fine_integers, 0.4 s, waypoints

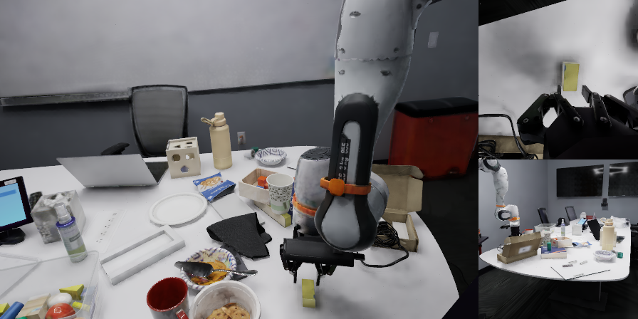R 394 191 29, 4 3 -100, 70 71 5, 50. Camera 21 593 607, 77 -49 -41, -56 -82 -8
39383,19087,2913,11739,28835,693,5043

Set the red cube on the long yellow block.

46829,15321,12445,13003,28001,715,5081
